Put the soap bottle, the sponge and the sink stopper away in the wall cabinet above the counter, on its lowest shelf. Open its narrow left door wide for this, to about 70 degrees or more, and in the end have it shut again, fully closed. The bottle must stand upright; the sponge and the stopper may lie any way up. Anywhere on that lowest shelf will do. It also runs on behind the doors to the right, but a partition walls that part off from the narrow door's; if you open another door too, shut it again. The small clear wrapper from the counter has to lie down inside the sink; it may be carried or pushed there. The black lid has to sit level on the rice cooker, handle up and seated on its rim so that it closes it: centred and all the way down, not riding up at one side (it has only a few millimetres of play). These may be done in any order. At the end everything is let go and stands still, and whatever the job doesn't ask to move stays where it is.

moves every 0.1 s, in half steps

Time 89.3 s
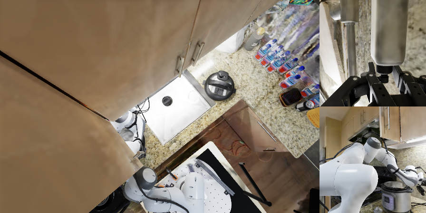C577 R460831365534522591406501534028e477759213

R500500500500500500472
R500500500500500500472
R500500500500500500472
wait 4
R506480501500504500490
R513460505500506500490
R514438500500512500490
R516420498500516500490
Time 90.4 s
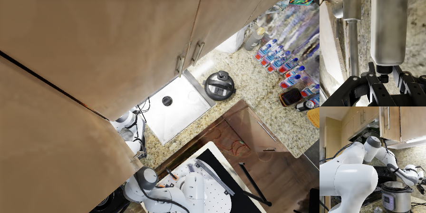C577 R462828365536523590407501537028e478756213

R509408487500524500490
R501406472500528500490
R480402448502532500490
R460398430502534500490
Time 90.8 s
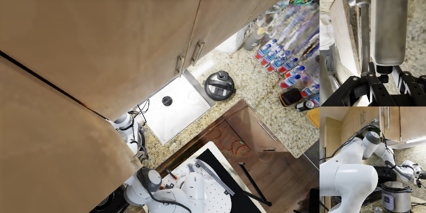C577 R463816360549523584413501550028e482750210

R444396412504534500490
R434396403504530498490
R436396399504522498490
R440398398504516498490
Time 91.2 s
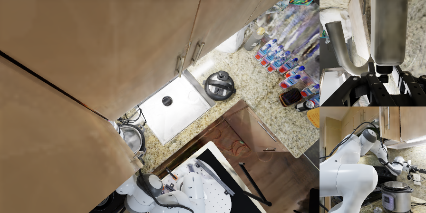C577 R454803344560523577421501562028e483745203

R448396397504508500490
R454396395
R459392392502496502490
R467390389502490502490
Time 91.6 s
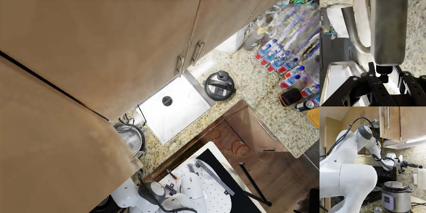C577 R447792329562522576422501563028e486740196

R475392386502482500490
R481392385502478500490
R485394387502472500490
R485394387502470502490
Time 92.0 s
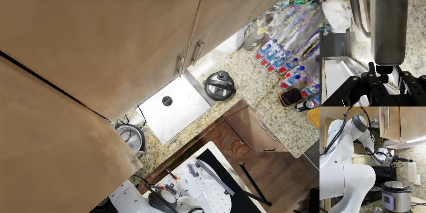C577 R441776308553522582416502554028e501727188

R487396387502464502490
R487398387500462504490
R487402389499458508490
R485406391497456510490
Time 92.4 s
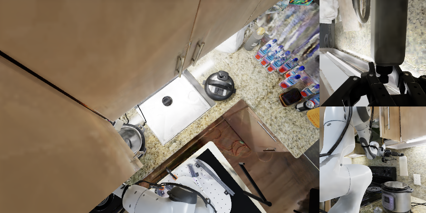C577 R438762289538520590408505538028e523717194

R486408393495454513490
R486404393495452513490
R488394393497452510490
R489388390501452510490
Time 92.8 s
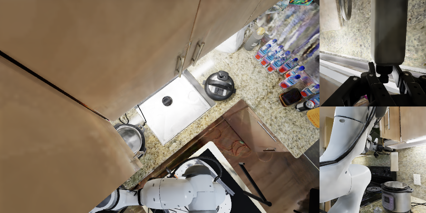C577 R435751271515526595401504515028e543715212

R489386390503452508490
R489388390505454507490
R494414428507470505490
R496442464509484505490
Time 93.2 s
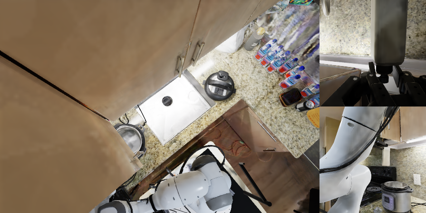C577 R434739255493529595400501493028e554718221

R495462494510496503490
R493472507512500503490
R491472507512502503490
R491470507512502503490
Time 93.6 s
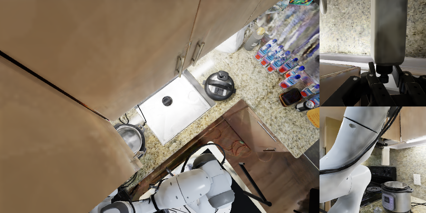C577 R434738254491528596400501490028e556719223

R493474505510502503490
R494480503506504501490
R494488503
R494492501
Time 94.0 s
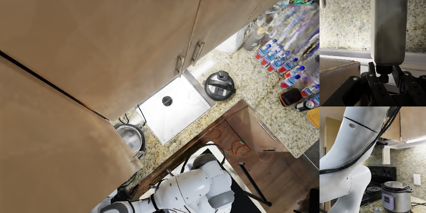C577 R434736255491524597400501491028e555719222

R494492501
R496494500
hold
hold
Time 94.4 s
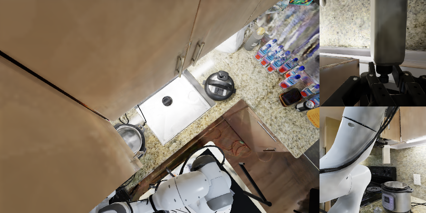C577 R433734255492523597400501492028e554718221

R502504500
R502506500
R502506500
R502506500
R502506498
R502504498
R502504498
R502494500e506500501
R501460508496498500490e511496489
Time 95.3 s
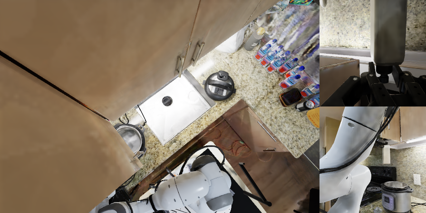C577 R433734255493524597400501492028e555718220

R498412516492496501490e519492472
R497354523490492499490e522486449
R491304523490486499490e522480429
R488268518494482501490e512476412
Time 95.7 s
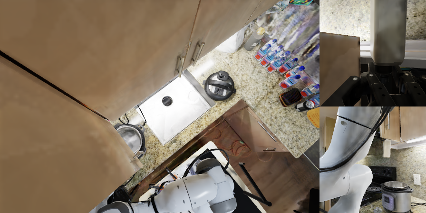C577 R434715258489529595401499488028e558717216

R484250504500476500490e495474402
R481246490506474501490e478474400
R479258478510472501490e465478405
R477284472514474500490e456482416
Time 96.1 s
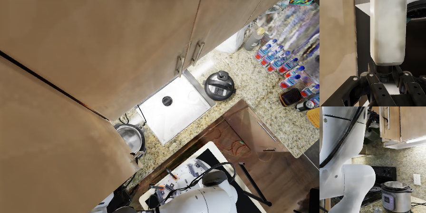C577 R436682257476529593403498476028e560715206

R475324475516478500490e452486433
R474376483514484500490e456490453
R475428493510492499490e464494470
R476462501506496499490
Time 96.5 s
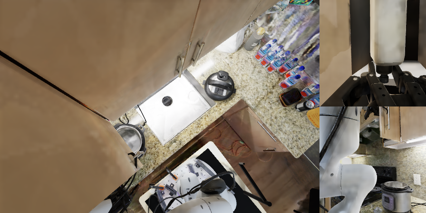C577 R435661253468525592406499467028e556713199

R478478505506498499490
R482484504
R486484504
R488482503
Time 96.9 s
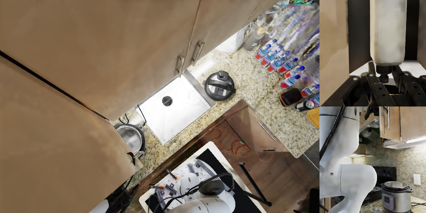C577 R433660254468524592406500467028e554713198

R492484503
R494490501
R496496500
hold
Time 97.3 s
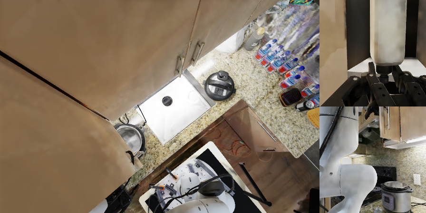C577 R433659254467522592406500466028e554713197

hold
hold
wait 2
R489504527
R478508555500502500490
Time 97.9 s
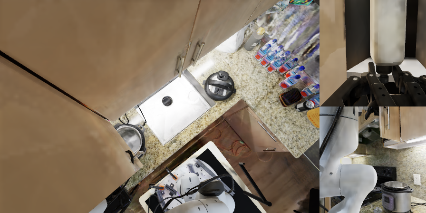C577 R432659255467522592406500466028e553713197

R470510574500504500490
R464512587500506500490
R460512589500506500490
R459510583500506500490
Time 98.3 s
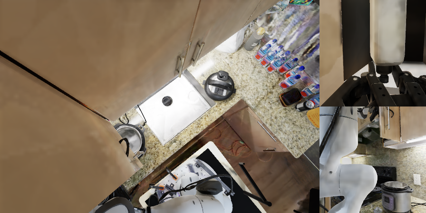C577 R427661267469522592405500468028e549713198

R459508583500506500490
R460506585500506500490
R461504581500506500490
R462506575500506500490
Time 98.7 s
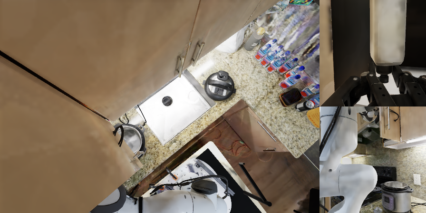C577 R423663279471523593405500470027e542713199

R461508567
R467510546
R475512531
R486514516
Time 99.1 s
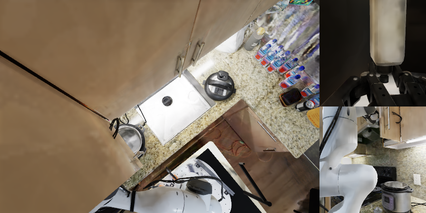C577 R418666287473523594404501472027e535714199

R493516507
R498512504
R500512504
R502512504500502502529
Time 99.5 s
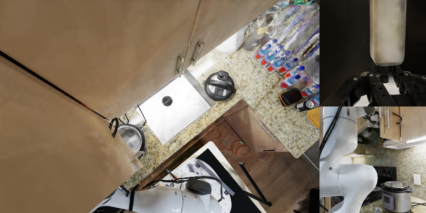C577 R417666287473523594404502472027e535714199

R502512504500502502529
R502510504500502502529
R503512506500502502522
R503514506498502502515
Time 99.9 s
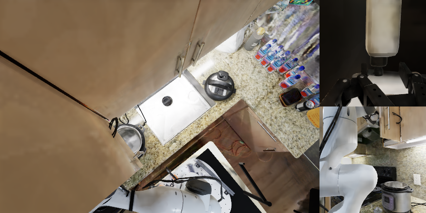C577 R417666287473522594404501472053e535714199

R502514504498502502507
R500516502
R500514500
R500512498
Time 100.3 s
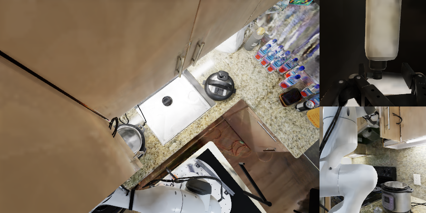C577 R417667288474522594404500473057e535714199

R502506498
R502502496
R504500498
R504500498
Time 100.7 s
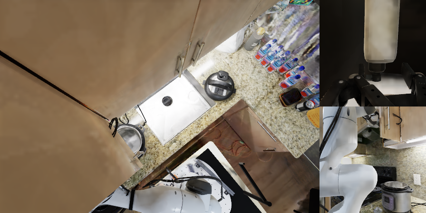C577 R417668288473523594404500473057e535714199

R513498470
R517498442
R527500416
R535502403500500500500
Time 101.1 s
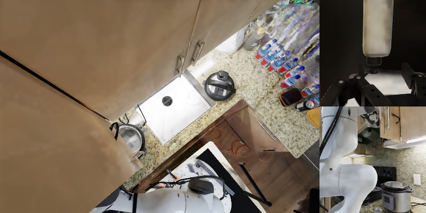C577 R418666281472521594404500472057e539713199

R535504417
R541506421500496498500
R548508424500494498500
R555508419500492498500
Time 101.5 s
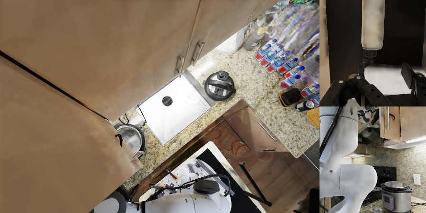C577 R422666268469520593405500468057e547713198

R549508434
R551508432500494500500
R552508428500494500500
R553510419502494498500
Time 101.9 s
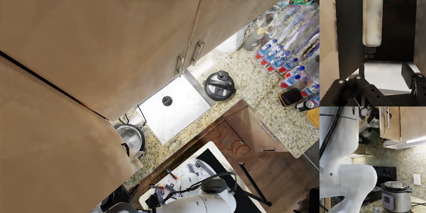C577 R428665257464520591407499463057e557713199

R547510434502496498500
R551508434500494498500
R555508435500492498500
R560506429498492498500
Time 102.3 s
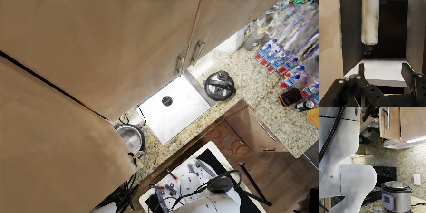C577 R435665247459519589409499458057e565715200

R554508441498494496500
R557508439498492496500
R559512437495490494500
R564512430495488493500
